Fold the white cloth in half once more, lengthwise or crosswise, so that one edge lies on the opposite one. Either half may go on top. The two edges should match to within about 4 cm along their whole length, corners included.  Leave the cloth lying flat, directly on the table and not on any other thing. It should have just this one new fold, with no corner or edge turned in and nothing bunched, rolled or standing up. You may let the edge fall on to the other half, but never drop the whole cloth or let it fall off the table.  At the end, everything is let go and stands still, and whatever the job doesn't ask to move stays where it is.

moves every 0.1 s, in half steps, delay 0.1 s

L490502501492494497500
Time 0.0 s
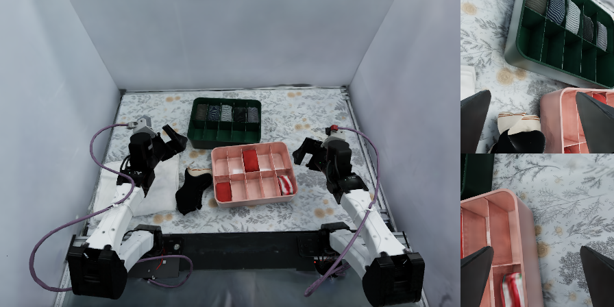C559 R567703370484551585594535497088 L447691377518540590584446507089

L480506505485486495500
L458514510468472488493
L441514518456458483493
L420518521444442480488
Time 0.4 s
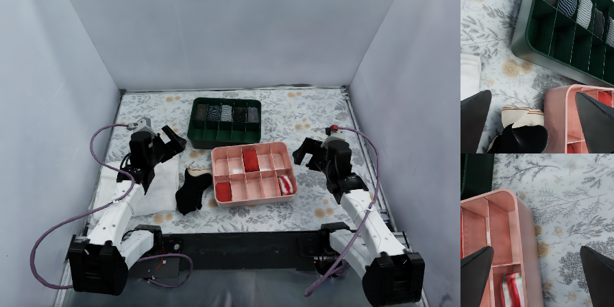C559 R567703370484551585594535497088 L444695377513551585581446520083

L410534516435434478492
L403554509426428475488
L404566503422426473492
L405572499421426474488
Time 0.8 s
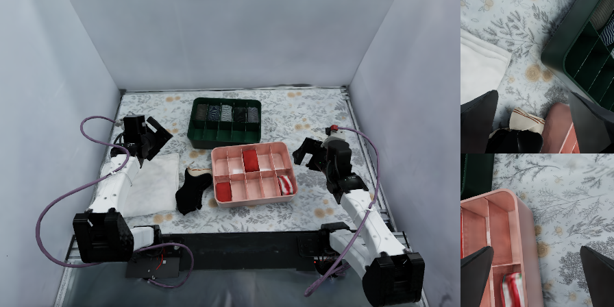C559 R567703370484551585594535497088 L430701383496576565563451561069

L407574495421426474493
L408576494419426476488
L410578489419426476493
L417576486421430477489
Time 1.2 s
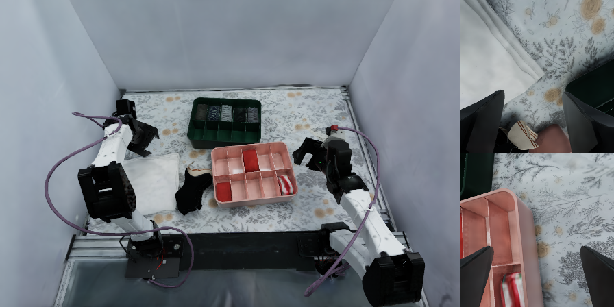C559 R567703370484551585594535497088 L415714387491595529531475592056

L423572480423434477494
L439558474433442482492
L449546470438450485500
L468526467451462490495
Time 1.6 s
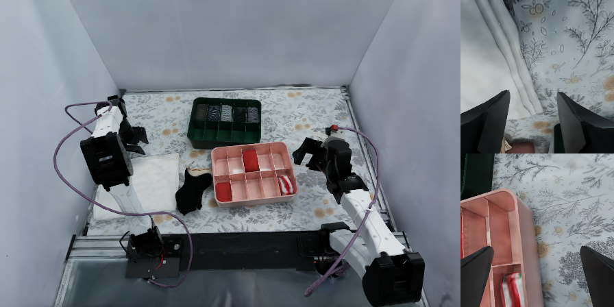C559 R567703370484551585594535497088 L403728389499600495499505600047

L479512468461470492500
L491500465472482496500
L498492467479488497500
L499490472483492499500
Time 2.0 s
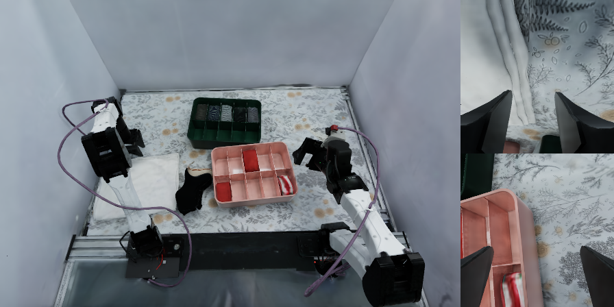C559 R567703370484551585594535497088 L401730388503599486492514599045

L498490477487494501500
L497492481487496501500
L497494481487496501500
L497496484490496501500
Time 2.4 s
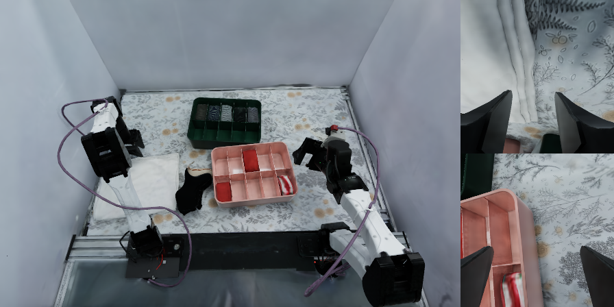C559 R567703370484551585594535497088 L401729387503599484490517598045

L498498483491498502500
L499500487494498500500
L499500493
hold
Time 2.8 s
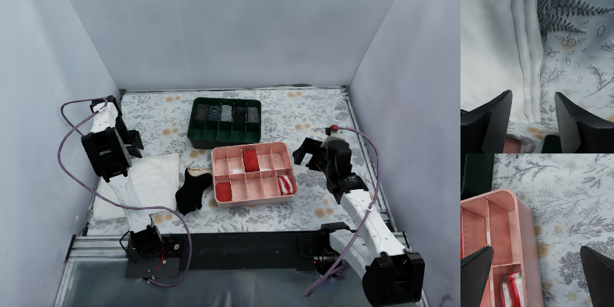C559 R567703370484551585594535497088 L401728385503598480489520597045

hold
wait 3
L500520500497502500500
L499538496494502500500
L499552493492502500500
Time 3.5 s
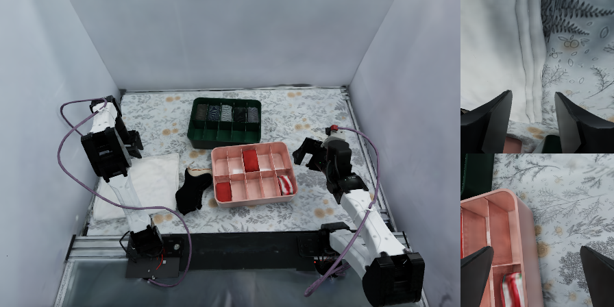C559 R567703370484551585594535497088 L401730385504597478489522597045

L499562493489502499500
L497552497492502500500
L499540501
L498524504499500501460
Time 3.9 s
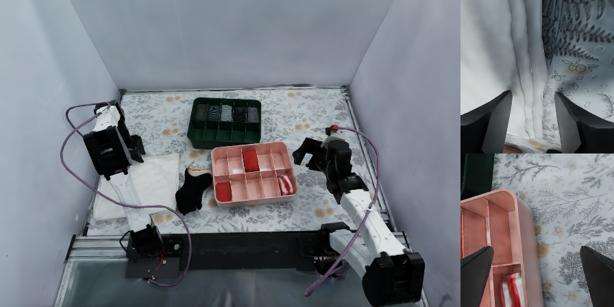C559 R567703370484551585594535497088 L401736384505596473489527596045

L498518504500500503460
L497518505501500501468
L497518505501502501491
L497516505501502501492
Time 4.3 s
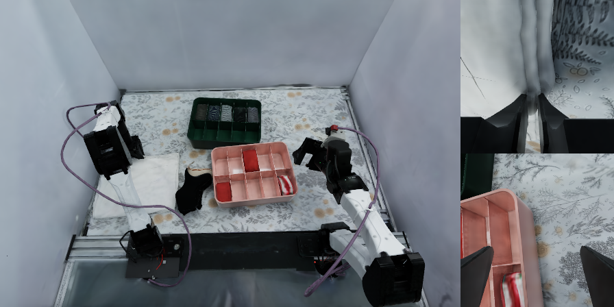C559 R567703370484551585594535497088 L401736383505596473489528595010

L497514505501502501492
L497492503508502503492
L497468500517502504492
L499430484532502506492
L502390469546502507492
L501396475541502506492
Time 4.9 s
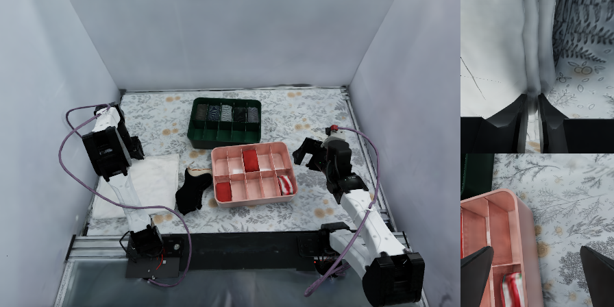C559 R567703370484551585594535497088 L401734379504597477488523597010

L499412499535504503492
L499450520525506501492
L506486516513506496492
L509490513510506496492
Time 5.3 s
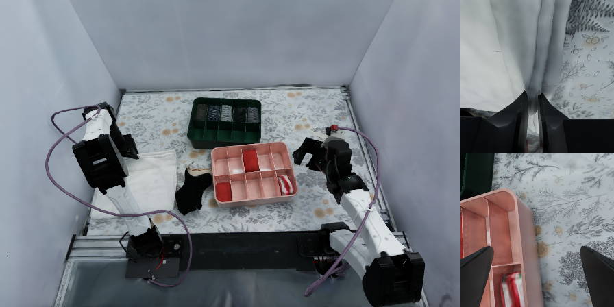C559 R567703370484551585594535497088 L400723378500599489486511598010

L511490512510506496492
L508490509509506498492
L505490506506504497492
L503488503
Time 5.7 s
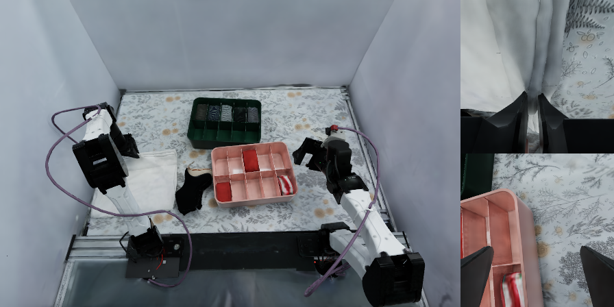C559 R567703370484551585594535497088 L400724379501600491488509599010

L503488500
L501490501
L500490500
L500490500
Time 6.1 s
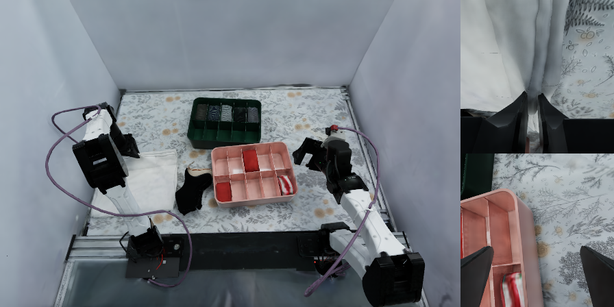C559 R567703370484551585594535497088 L400724379502600491488509599010

L500490500
L500492500
hold
hold
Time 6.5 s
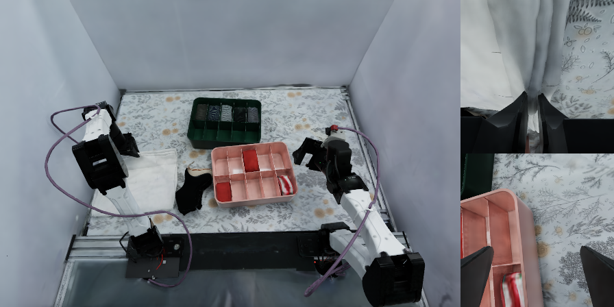C559 R567703370484551585594535497088 L400722379502600493488507599010

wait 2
L503470476513500502492
L505442452527500503492
L507420415542500505492
L504408402555500507492
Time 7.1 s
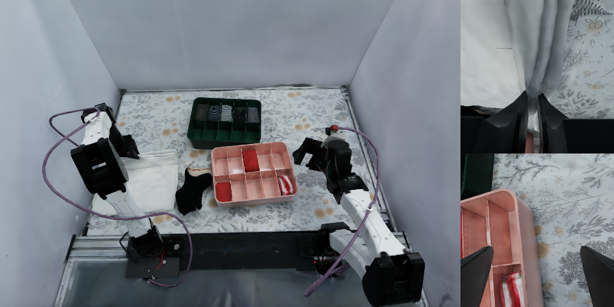C559 R567703370484551585594535497088 L403716372501600500489500599010

L497436406555500507492
L494470419545502505492
L492496434538506503492
L492512464525508501492
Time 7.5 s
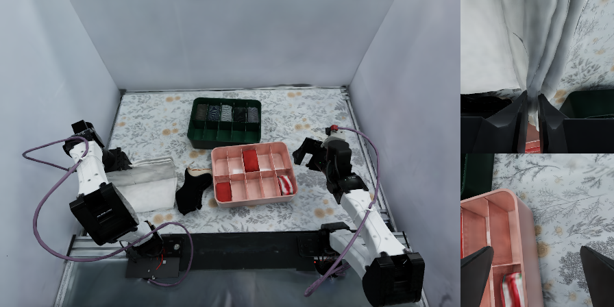C559 R567703370484551585594535497088 L403705354496597525486475596010

L491518463527508503492
L490522456531508505492
L491530436535506503492
L490520453528506504492
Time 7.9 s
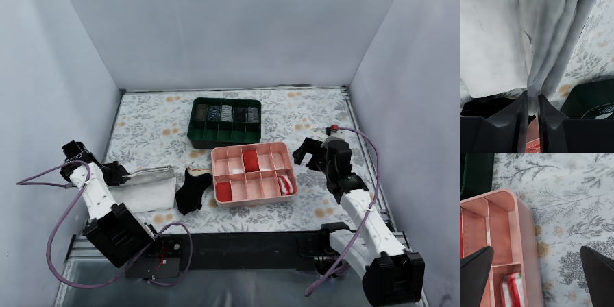C559 R567703370484551585594535497088 L403707343495593537484463592010

L491526463531510505492
L491538465532514506492
L493556450538512503492
L493540466529512506492
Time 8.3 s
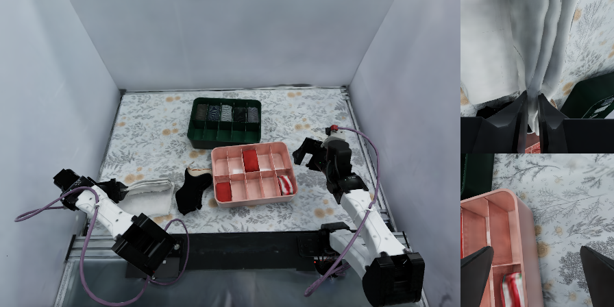C559 R567703370484551585594535497088 L403712333494587548482452586010

L493538477533518510492
L494546481538520512492
L496558474539516508492
L499566474539514508492
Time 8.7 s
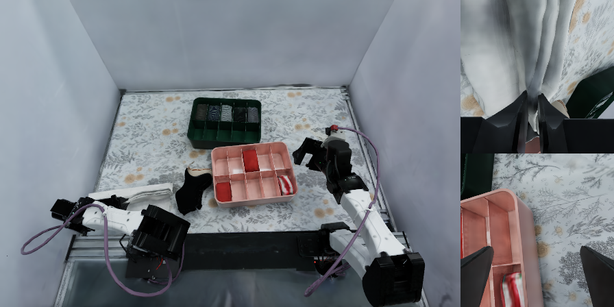C559 R567703370484551585594535497088 L403719326492580559482440578010

L498566483542518514492
L496562490537516515492
L497554494532514514492
L493528501525514515517
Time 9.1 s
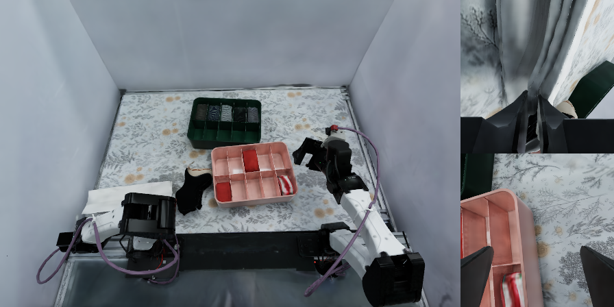C559 R567703370484551585594535497088 L403729322493570571485429569010

L491512502519510515517
L495502491514506509520
L498498483512504505507
L503478476506504500514
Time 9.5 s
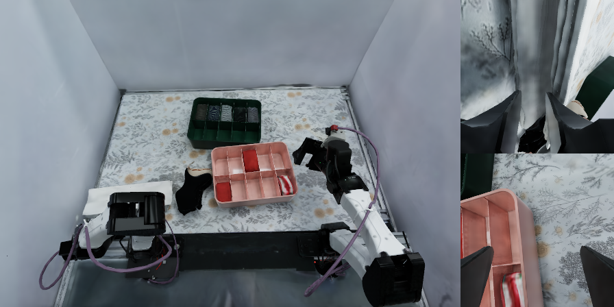C559 R567703370484551585594535497088 L402731320490568572491427567030

L504456475500506497511
L502420485487506498528
L508398490476504494521
L516394499469502490530
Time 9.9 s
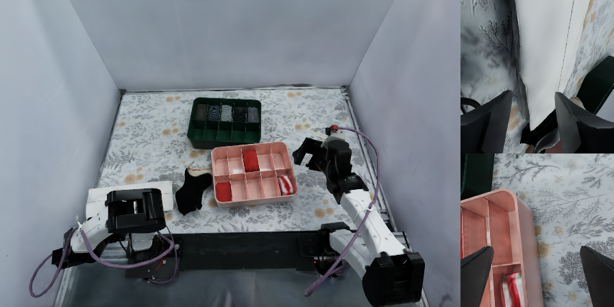C559 R567703370484551585594535497088 L399719317486572568498432573062

L522398504469498480516
L524440503479492471512
L520476498488488468500
L514504495494488473500
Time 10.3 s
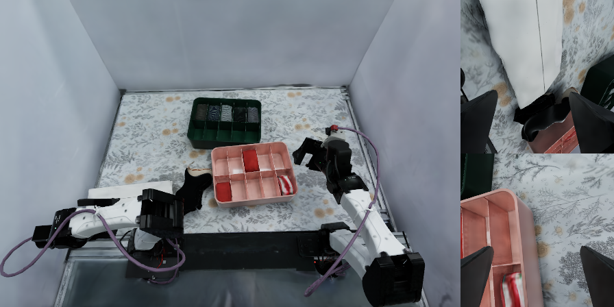C559 R567703370484551585594535497088 L401707317489579560498440580076

L507508496498492480500
L501508499498494486500
L499506499499496487500
L497506500499496490500
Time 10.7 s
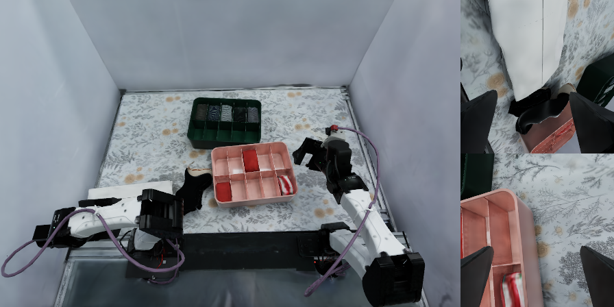C559 R567703370484551585594535497088 L402708317493581558491441580076

L497504500
hold
hold
hold
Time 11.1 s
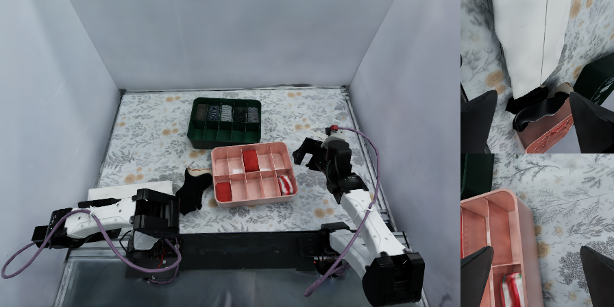C559 R567703370484551585594535497088 L402708317495581558488442580076

hold
hold
hold
hold
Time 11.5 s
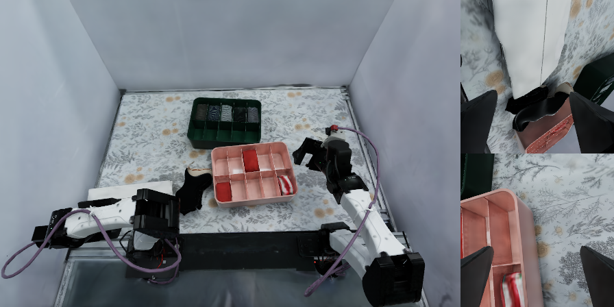C559 R567703370484551585594535497088 L402708317495581558488442580076

hold
hold
hold
hold
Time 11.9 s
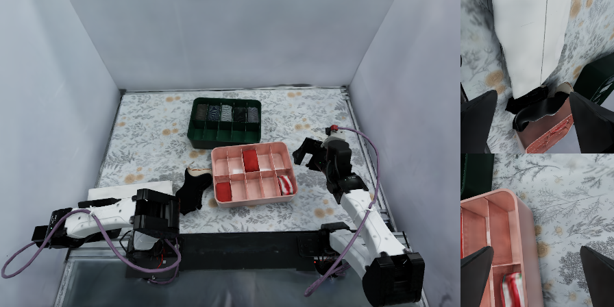C559 R567703370484551585594535497088 L402708317495581558488442580076

hold
hold
hold
hold
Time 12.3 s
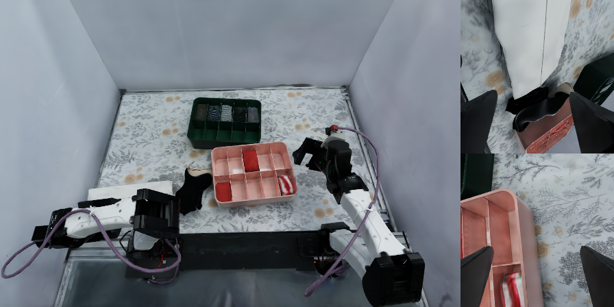C559 R567703370484551585594535497088 L402709317495581558489442580076

done
